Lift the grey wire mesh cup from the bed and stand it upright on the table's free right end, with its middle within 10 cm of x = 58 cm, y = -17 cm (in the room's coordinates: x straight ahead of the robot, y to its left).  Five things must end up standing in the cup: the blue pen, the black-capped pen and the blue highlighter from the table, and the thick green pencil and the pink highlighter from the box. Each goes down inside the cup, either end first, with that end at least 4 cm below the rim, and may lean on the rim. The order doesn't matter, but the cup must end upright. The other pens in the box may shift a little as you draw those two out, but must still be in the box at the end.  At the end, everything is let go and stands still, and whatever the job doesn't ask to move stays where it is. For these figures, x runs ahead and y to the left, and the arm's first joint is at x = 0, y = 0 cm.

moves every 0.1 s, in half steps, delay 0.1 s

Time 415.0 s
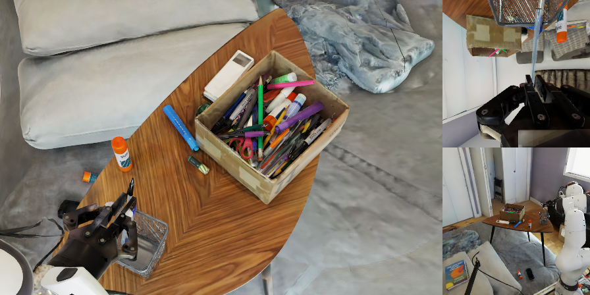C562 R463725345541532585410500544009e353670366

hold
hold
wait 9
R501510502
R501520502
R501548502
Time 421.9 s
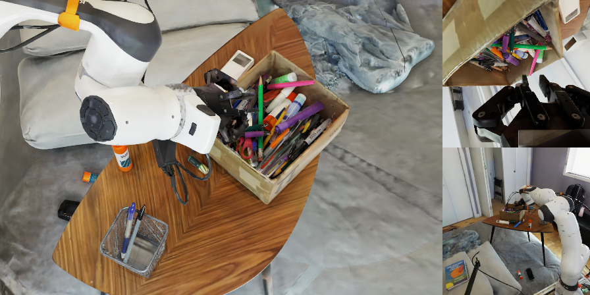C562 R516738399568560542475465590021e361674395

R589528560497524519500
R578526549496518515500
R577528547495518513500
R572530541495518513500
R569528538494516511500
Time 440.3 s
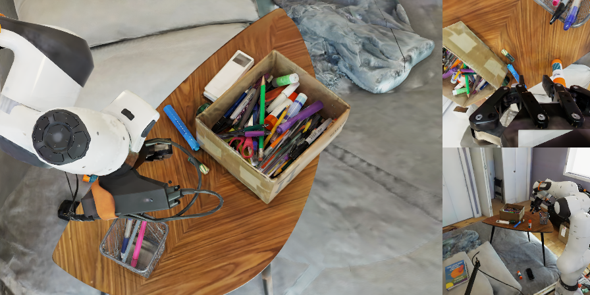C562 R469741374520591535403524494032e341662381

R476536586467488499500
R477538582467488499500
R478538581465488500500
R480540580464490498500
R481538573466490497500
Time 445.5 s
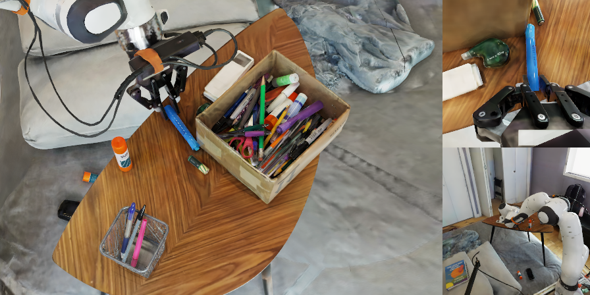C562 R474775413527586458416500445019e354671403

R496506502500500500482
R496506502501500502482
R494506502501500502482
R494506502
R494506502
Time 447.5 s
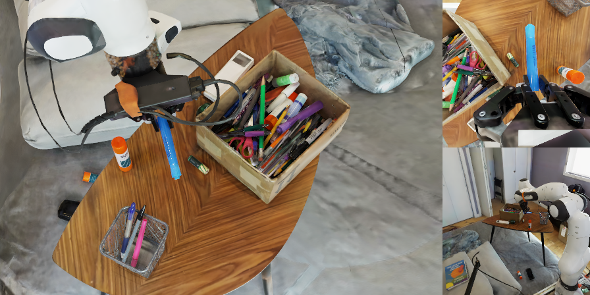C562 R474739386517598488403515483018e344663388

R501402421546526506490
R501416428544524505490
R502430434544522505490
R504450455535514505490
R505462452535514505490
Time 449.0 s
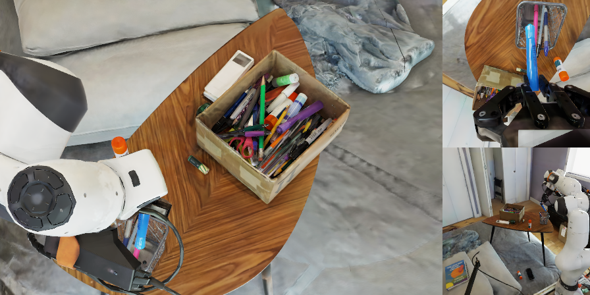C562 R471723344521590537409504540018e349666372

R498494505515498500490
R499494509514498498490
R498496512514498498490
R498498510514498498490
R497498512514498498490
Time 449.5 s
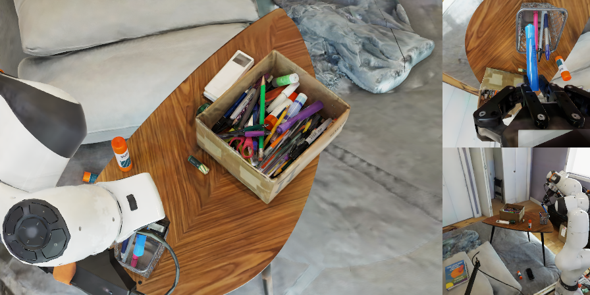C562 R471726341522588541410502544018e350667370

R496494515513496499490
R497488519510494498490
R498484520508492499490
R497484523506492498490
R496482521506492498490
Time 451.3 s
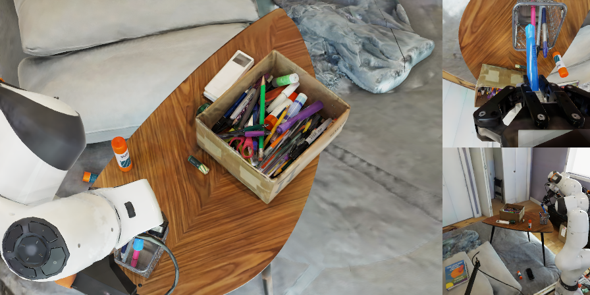C562 R470727343521586547409499543018e351668369

R506610499
R506588499
R507576501
R509566501
R509550501
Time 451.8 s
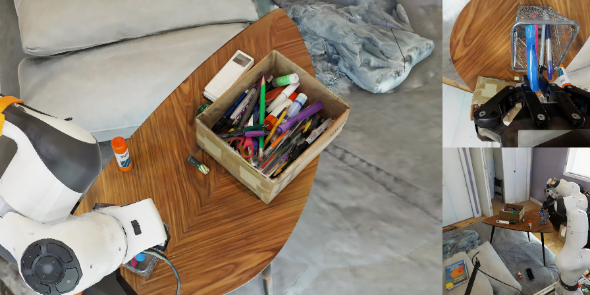C562 R469742343520586548409498542018e352668369

R509540501
R509528501
R509520501
R509514501497504499514
R509514501497504499513
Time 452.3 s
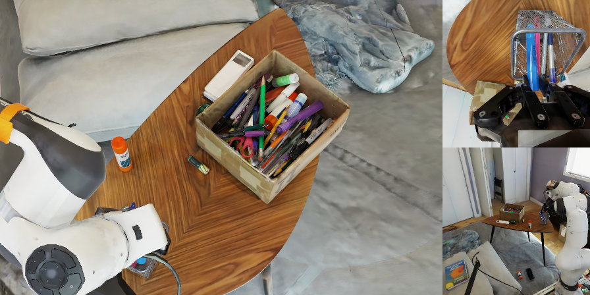C562 R469747343521585548409498542018e353669369

R509514501497504499513
R509514501497504499506
R506512499
R504508498
R502506499
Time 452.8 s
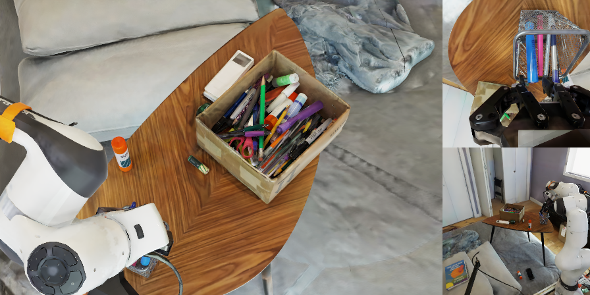C562 R470748343522586547410500543031e353669370

R499502498
hold
hold
hold
R498486496
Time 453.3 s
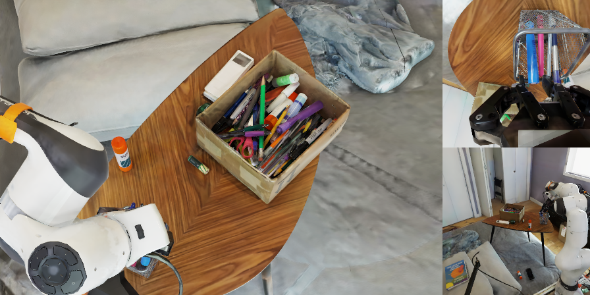C562 R470748343522586547410499544031e353669370

R498472494
R509446505499498498500
R521420517
R534420540497492499500
R543430555497490499500
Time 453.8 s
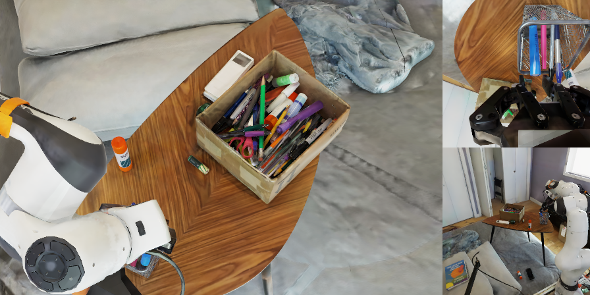C562 R473743344524585546411501545031e353669370

R546448561497490499500
R552470565496488500490
R557484567496488500490
R563494566496488500492
R568502567495486498500
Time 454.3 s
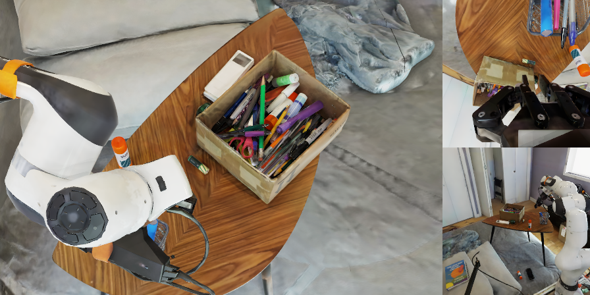C562 R482734356525585547409505540021e355670372

R572508567492486497500
R573510564491486495500
R574516566491486493500
R574518566490486491500
R574520566492486491500
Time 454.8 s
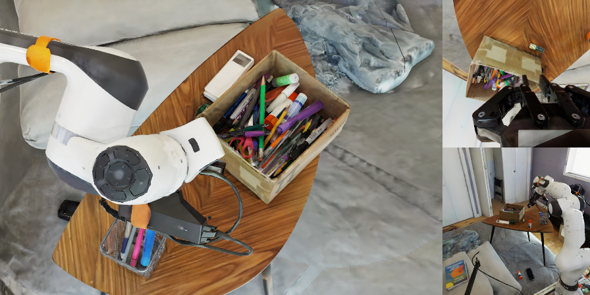C562 R493735370524585547406509533021e362674374

R572524567492486491500
R572526567492486491500
R572528565490484491500
R572532565490484491500
R574534566489484490500
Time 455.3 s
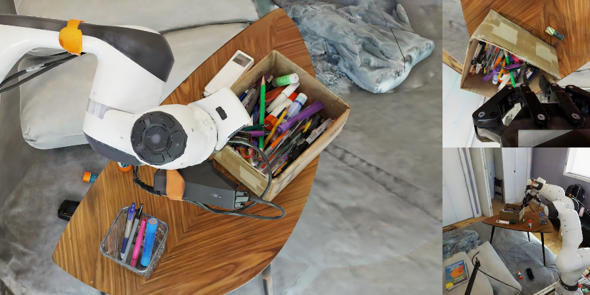C562 R503739384525585547404515526021e369680377

R573536564491484489500
R557526545492486491500
R550526540492486491500
R544524531492486491500
R540522533492486491500
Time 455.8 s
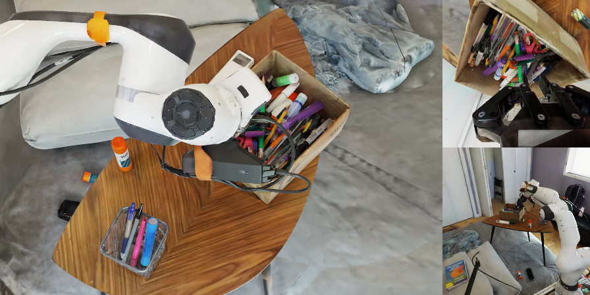C562 R513745394526585546404519519021e376688379

R538522532492486491500
R533522527492486492500
R529518522492488492500
R525516518492488492500
R522516517492488492500
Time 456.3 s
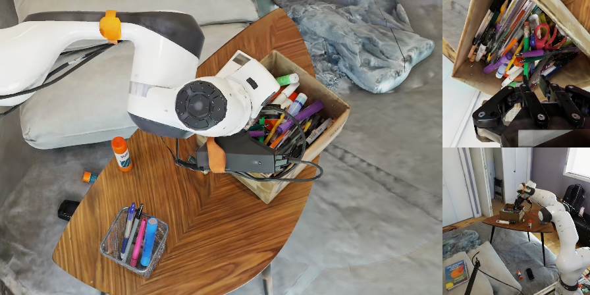C562 R517748399527585546404523515021e379693380

R520516515493488494500
R521516517493488494500
R518516516493488494500
R514512512493490494500
R510510509494490496500
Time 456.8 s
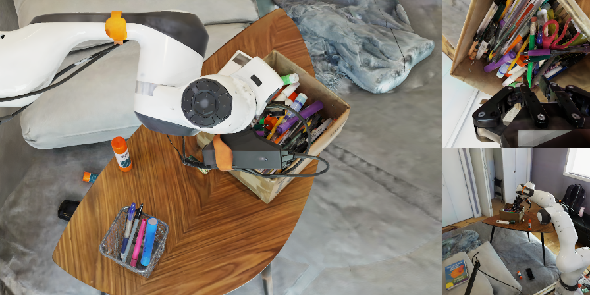C562 R519750401528584546404525513021e381696381

R509506505494492496500
R509504505494492496500
R507506506494492496500
R507506506494492496500
R504506505495494498500
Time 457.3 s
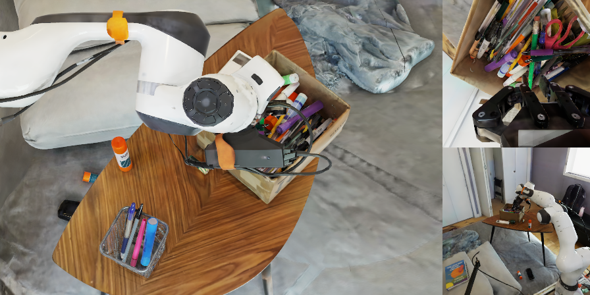C562 R520750402528584546404526511021e382697381

R503506503
hold
hold
R498500496
R497498497
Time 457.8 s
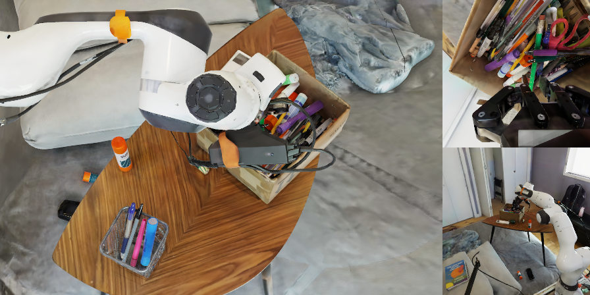C562 R521751402528585544404527508021e383698382

R496498500
R494498501
R494500502
R494500502
R496500502
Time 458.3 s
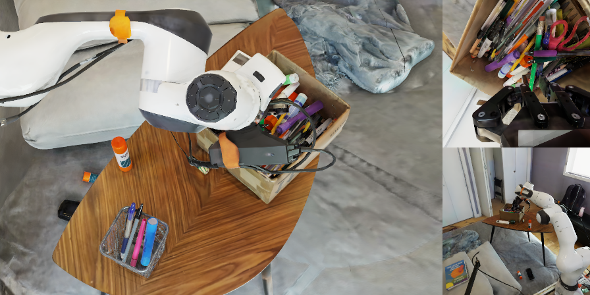C562 R521751402528585544404527508021e383699382

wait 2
R499504503
R501510506
R504526514
R506542519498504501500
R508550523
R511550521
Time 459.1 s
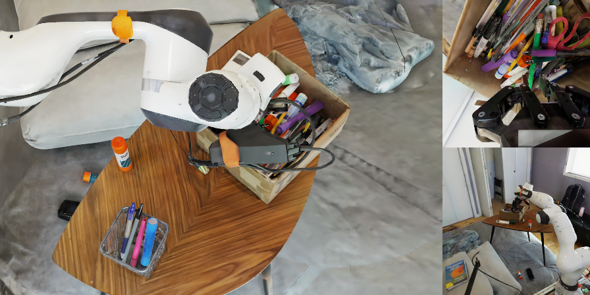C562 R520754404526586544404526507021e383699382

R513540516499506498500
R513532510499506498500
R511522504499506498500
R510514502501506497500
R509508501500506496500
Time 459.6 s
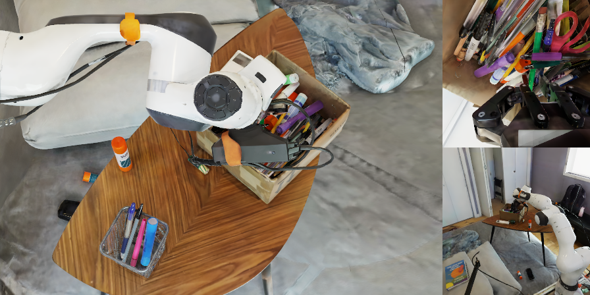C562 R521760407526586544403525507021e384701384

R509506501500506496500
R507506501501506497500
R506506499501506497500
R506506499501506497500
R504506500
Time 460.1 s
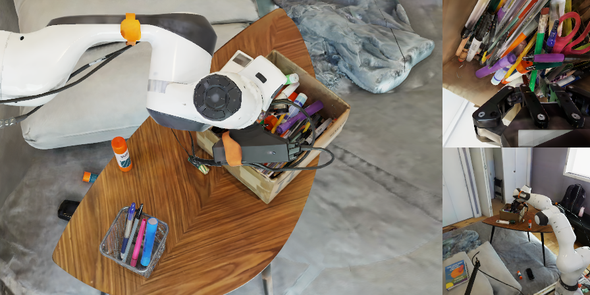C562 R522760407527586544404526508021e384702384

R499506503500504500480
R495502504501502502480
R494500502501500502482
R496498500500500500491
R496498500500500500492
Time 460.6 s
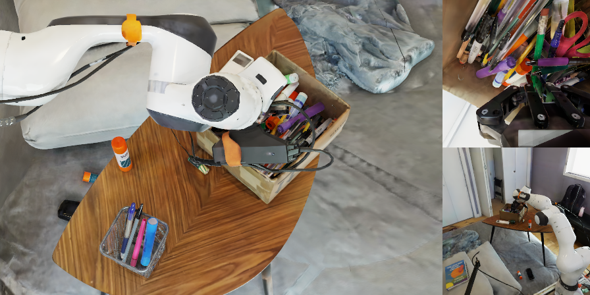C562 R523761407528585543404527510008e384701384

R496498500500500500492
R496498500500500500492
hold
hold
hold
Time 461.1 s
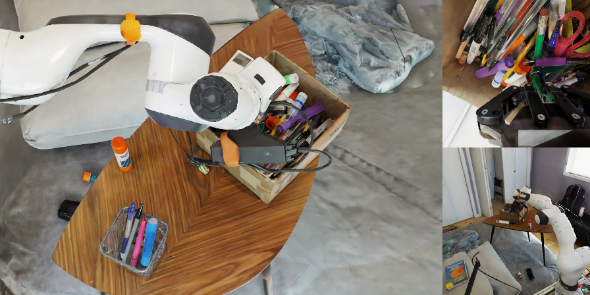C562 R522761407529585543404527510008e384700384

hold
R504494498
R506490499
R516478497500500496492
R527468497501502491492
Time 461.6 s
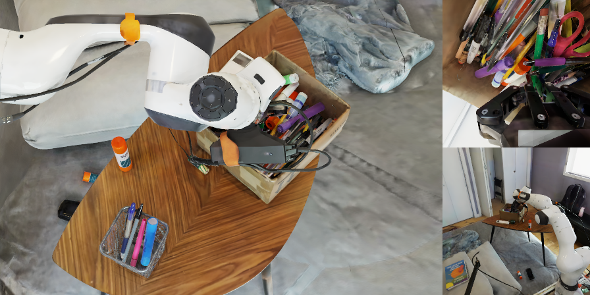C562 R522761407529585543404527510008e383700384

R537450495500506485492
R545438494500508480492
R530416485504508485492
R513396479509508490492
R484386457519506494492
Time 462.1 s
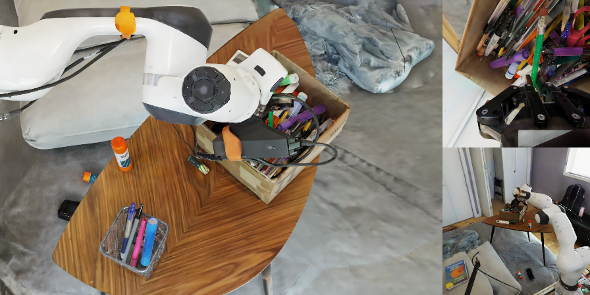C562 R526752406537583542407535513008e382697384

R460382439529504496492
R439404430535502500492
R428424429536498502492
R425442437534496503492
R440464463525496502492
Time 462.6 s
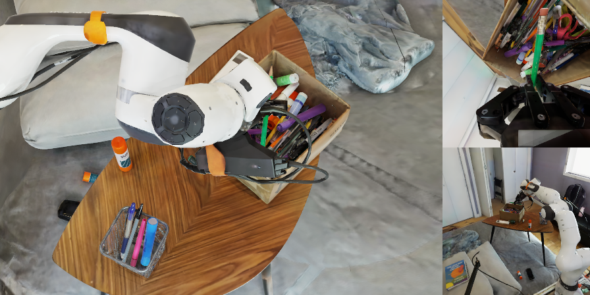C562 R521733394542574552409534524008e375688377

R442468466527496502492
R440468463529496501492
R435464450535496500492
R447468458526496500492
R444468450528496499492
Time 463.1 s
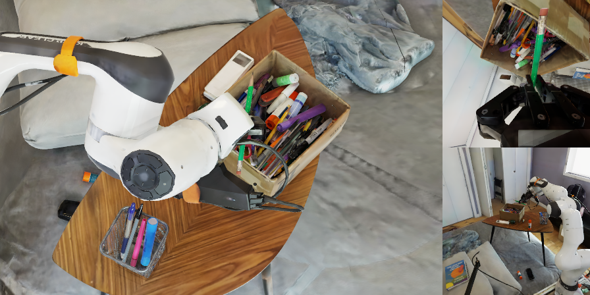C562 R511728385541566563409528530008e368680371

R442468451532496497492
R437466444536496498492
R452470453527496497492
R450470450528498494492
R447470449530498494492
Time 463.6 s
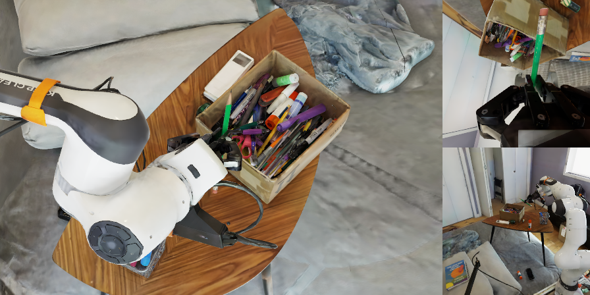C562 R502725374540555573409521535008e362677365

R440468441534498494492
R453472451526498495492
R452472444526498495492
R450472445528498494492
R443472438532498493492
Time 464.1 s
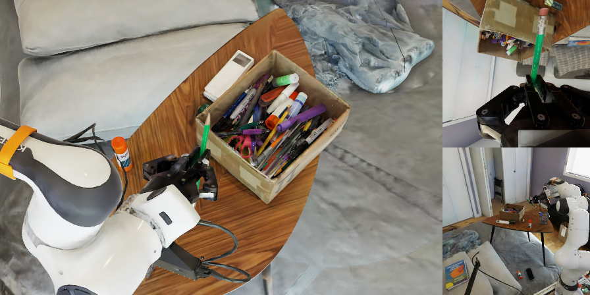C562 R492723365541543581409514539008e358675360

R456474447525500492492
R453476442525500492492
R451476441527500493492
R444476435529500492492
R456478443523500492492
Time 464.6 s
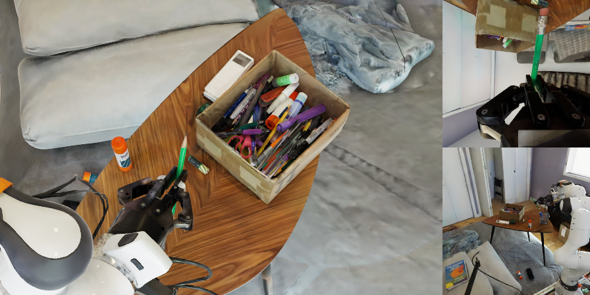C562 R483722355541530586409507541008e354674355

R460484443522500491492
R468486451520500491492
R472490455520500491492
R477492456518500490492
R480492459516498491492
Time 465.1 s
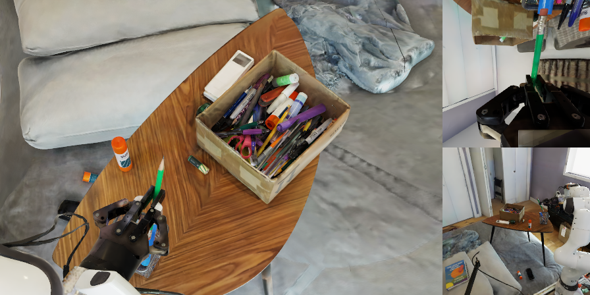C562 R474723347542520588410501543008e352674351

R486492462513498490492
R492492466513498490492
R495492469510500489492
R495494469510500489492
R495494469510500489492
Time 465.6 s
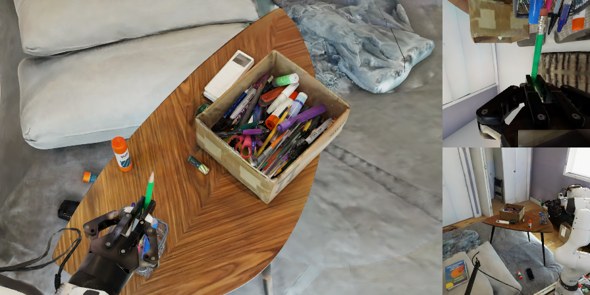C562 R471724343543515589410498543008e351675349

R495494469510498489492
R497490473509498490492
R500488476507498491492
R504486479504498489492
R507484480504500489492
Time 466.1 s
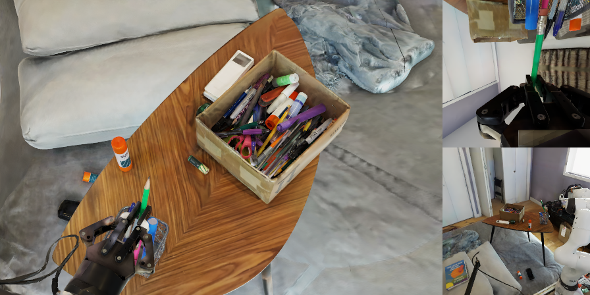C562 R469726342543512590410496543008e351676347

R507484480504500489492
R507484480504500489492
R505488482503498492492
R504492485500498496492
R507496491
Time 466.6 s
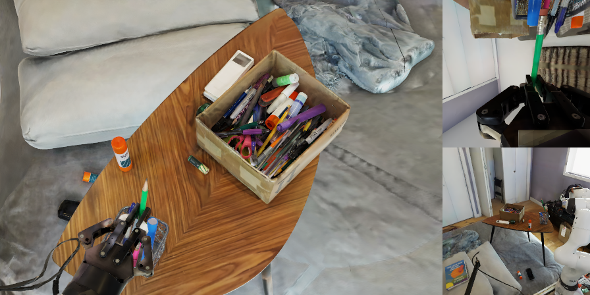C562 R469724340543509590410499544008e351676347

R507498495
R504498498
hold
hold
hold
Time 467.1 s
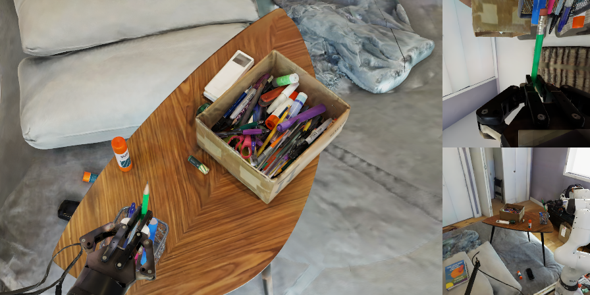C562 R470724339543509590410500543008e352678346

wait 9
R498510501
R500520500
R500544500
R502568499
R504592498
R506606498
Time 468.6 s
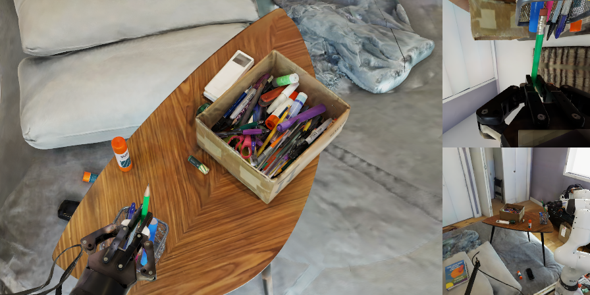C562 R470728340542509590409498542008e353679345

R507598497496502495492
R507586497494502496492
R507560497494502496492
R506540498494504496492
R506524498494504496492
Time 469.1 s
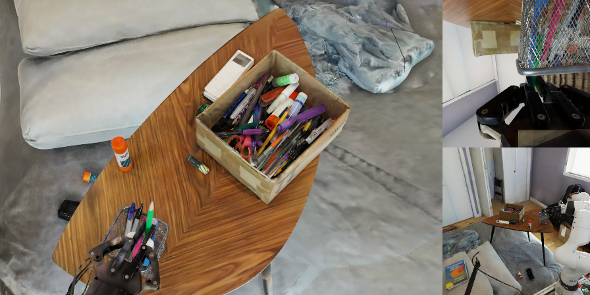C562 R470742340541508591409496542008e357684342

R505516496494504496492
R506512498494502496515
R506512498494502496515
R506512498494502496514
R505512496494502496506
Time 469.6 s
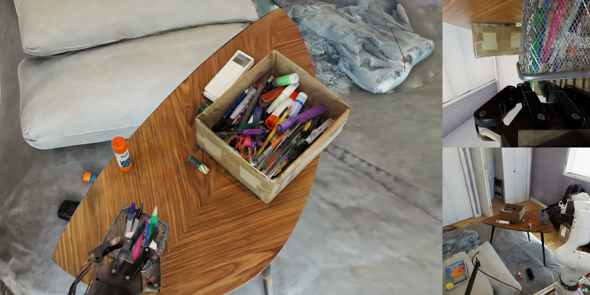C562 R470743340542508590409497542020e357684342

R503512497494502496500
R502508499
R500506500
hold
hold
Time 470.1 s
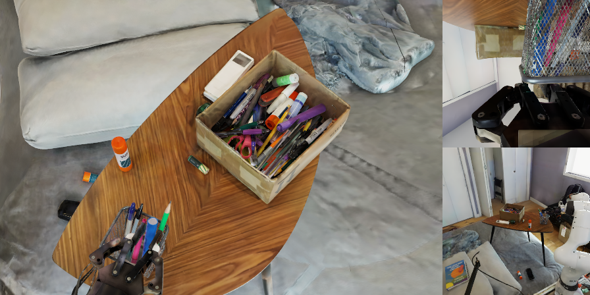C562 R471745339543510590410500543023e357684342

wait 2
R495490493
R492480486
R484456468494500502500
R474432450489500505500
R464406433482498510527
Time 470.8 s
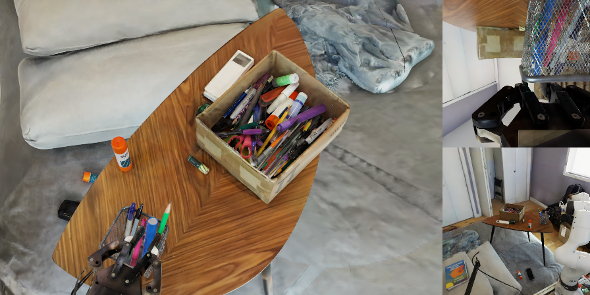C562 R470744337543512589410500544023e356684342

R457386421476498515527
R456384423475498517525
R458390427476498519516
R466416447481498517508
R475440463488496514500
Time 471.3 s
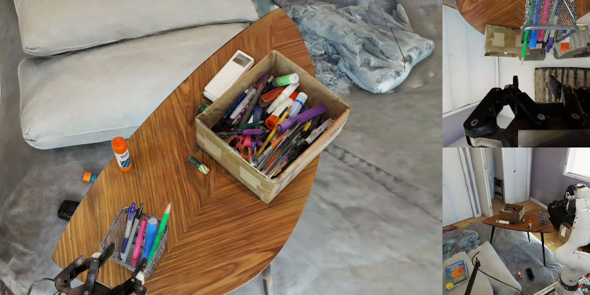C562 R464727323543530585411503545050e351678344

R483466481496496511500
R490484491501496508500
R492492497503496507500
R492492497505496507500
R494490496505496507500
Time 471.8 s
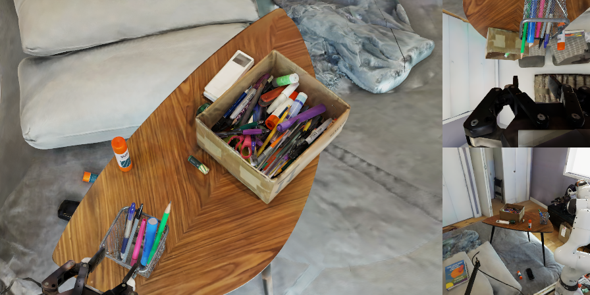C562 R462723320542536583410503544050e350677344

R495490498505498507500
R496492495504498505500
R498496494
hold
hold
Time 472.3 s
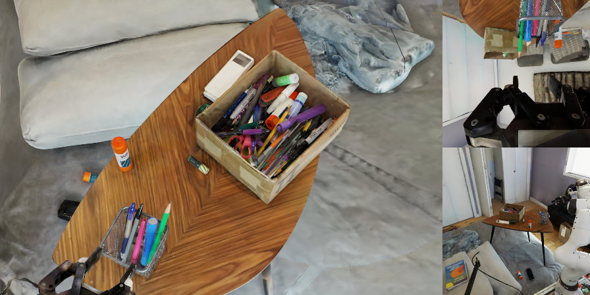C562 R461721319540536584410500543050e350678343

hold
R502498504
R502498504
hold
hold
